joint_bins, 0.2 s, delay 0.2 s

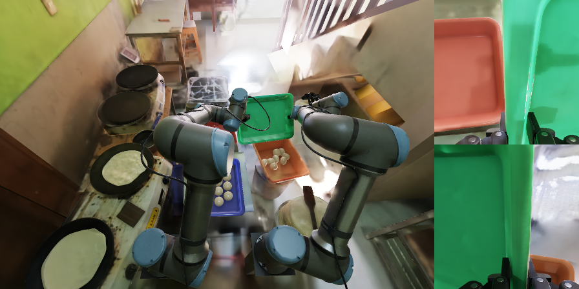R joints -110 -130 -83 -38 124 -34, 728 -474 236, 46 43 -77, 39 -88 -25, 17. L joints -109 -123 -87 -39 92 -20, 676 -137 241, 36 -9 -93, -1 -100 10, 22. Camera -122 0 1053, 62 -1 -79, -2 -100 -1

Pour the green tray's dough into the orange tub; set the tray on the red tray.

133 128 130 120 121 132 0 133 127 132 117 122 132 0
